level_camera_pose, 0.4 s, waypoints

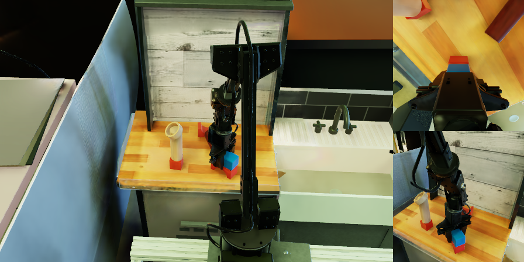R 64 686 685, 0 100 -2, 62 2 78, 30. Camera 723, 0 65 76, 100 0 0
R516671421500600498562502578030

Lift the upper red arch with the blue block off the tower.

R516673421500600497561502580048
